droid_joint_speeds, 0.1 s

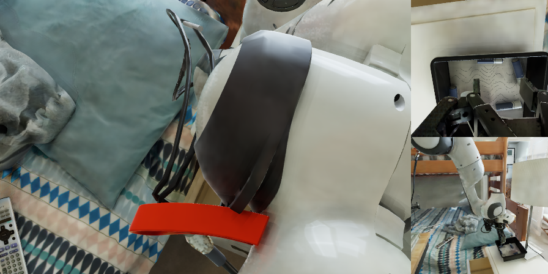R joints -11 47 17 -109 -34 160 41, 627 97 248, 12 4 -99, 14 99 6, 52. Camera 135 13 1123, 38 15 -91, 36 -93 0

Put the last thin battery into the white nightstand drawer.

[0.11, 0.35, -0.12, 0.32, -0.01, 0.04, -0.02, 0.41]
